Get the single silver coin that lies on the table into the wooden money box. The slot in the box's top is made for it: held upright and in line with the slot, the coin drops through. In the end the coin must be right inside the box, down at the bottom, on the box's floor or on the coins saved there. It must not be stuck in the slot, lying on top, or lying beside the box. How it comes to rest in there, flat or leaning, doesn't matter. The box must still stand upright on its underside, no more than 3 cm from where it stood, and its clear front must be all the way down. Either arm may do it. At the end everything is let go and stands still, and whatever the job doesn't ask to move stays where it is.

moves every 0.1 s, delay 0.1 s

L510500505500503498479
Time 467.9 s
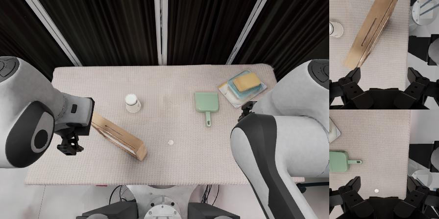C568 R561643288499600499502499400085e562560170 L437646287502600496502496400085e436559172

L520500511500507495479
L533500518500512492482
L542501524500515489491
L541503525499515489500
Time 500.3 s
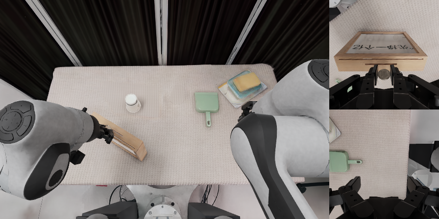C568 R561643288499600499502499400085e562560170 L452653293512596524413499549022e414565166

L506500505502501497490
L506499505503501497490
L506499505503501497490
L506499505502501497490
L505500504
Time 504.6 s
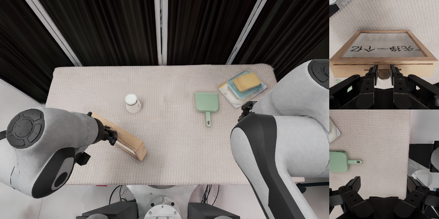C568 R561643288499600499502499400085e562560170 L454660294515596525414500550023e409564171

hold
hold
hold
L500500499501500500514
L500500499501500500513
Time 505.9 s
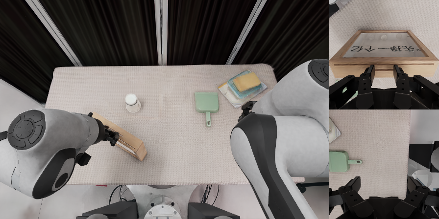C568 R561643288499600499502499400085e562560170 L454660294515595526414500550036e409564171

hold
L500493500500499500524
L500486501500499500524
L504473508499500501521
L508461514497500502513
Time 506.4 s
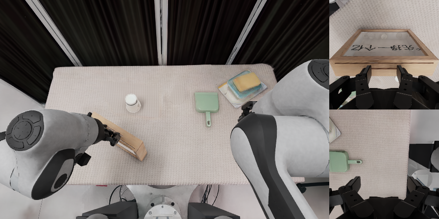C568 R561643288499600499502499400085e562560170 L455658294516595527413500550055e409564171

L516457524493500504500
L523458532491500505500
L526469535489500505500
L525481535489500506500
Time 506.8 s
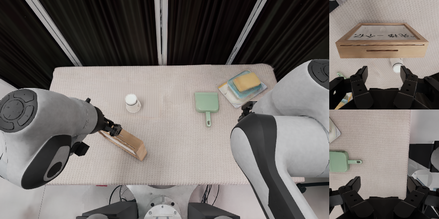C568 R561643288499600499502499400085e562560170 L457646299514596526413499550060e408563174

L522490531489500505500
L518495526490500505500
L514496519491500503500
L512496515493500502500
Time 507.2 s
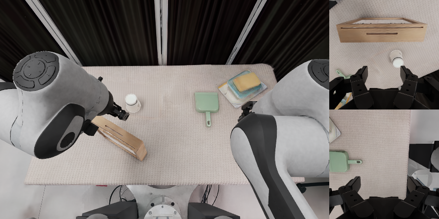C568 R561643288499600499502499400085e562560170 L462643308510598520413498550060e413557186

L512496511494500502500
L512496509494500501500
L512496508494500501500
L512496509494500501500
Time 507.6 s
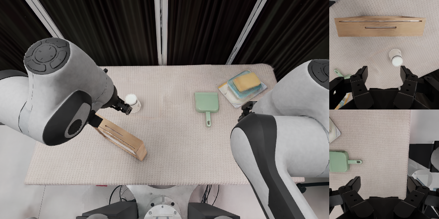C568 R561643288499600499502499400085e562560170 L463642311508598518413498549060e416555191

L512496509494500501500
L512497508494501501500
L511498505495501500500
L510499503495501500500
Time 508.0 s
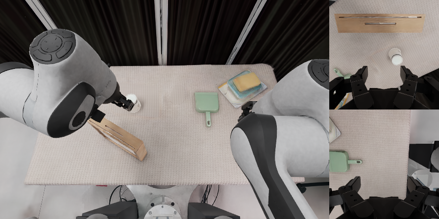C568 R561643288499600499502499400085e562560170 L464641314507598516413498549060e418554194

L508499501496501500500
L507499500496501500500
L507499500496501500500
L507499500496501500500
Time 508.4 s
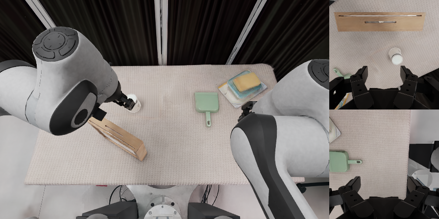C568 R561643288499600499502499400085e562560170 L465641314507599516413498549060e419554195

L507499500496501500500
L505500501
L502500501
hold
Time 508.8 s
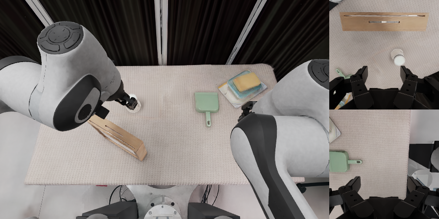C568 R561643288499600499502499400085e562560170 L467641314507599513413500549060e420553196

hold
hold
L498500499
L498500499
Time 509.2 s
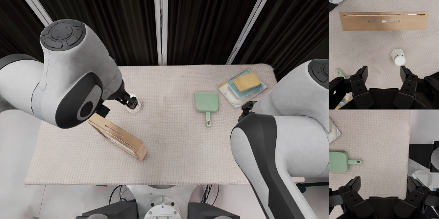C568 R561643288499600499502499400085e562560170 L467641314506599512413500550060e421553197

L498500499
L498500499
hold
hold
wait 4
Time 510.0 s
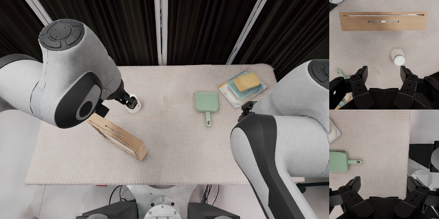C568 R561643288499600499502499400085e562560170 L466641314507599512413500550060e421553197

hold
hold
hold
hold
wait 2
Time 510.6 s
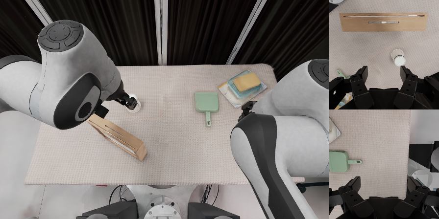C568 R561643288499600499502499400085e562560170 L466641314507599512413500550060e421553197

done
